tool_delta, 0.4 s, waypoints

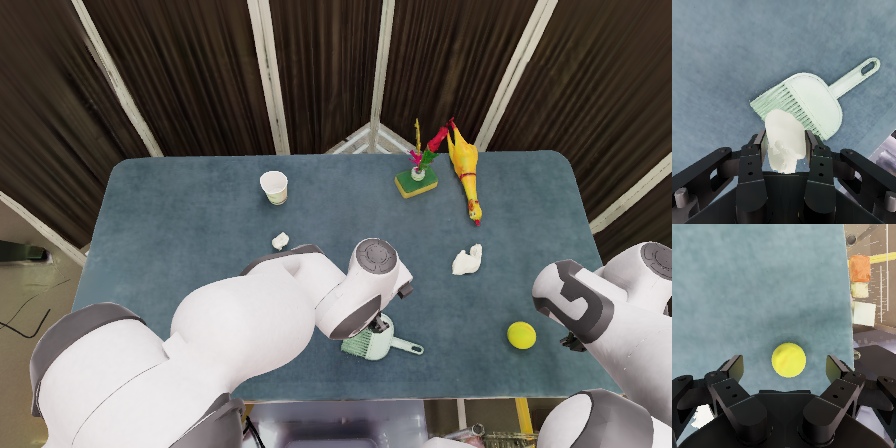R 493 924 259, 1 100 0, -16 0 -99, 85. L 64 973 286, -1 100 -1, 57 0 -82, 38. Camera 1074, 0 88 47, 100 0 0

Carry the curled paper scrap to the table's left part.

R492492502500500496501 L427406499500501532462
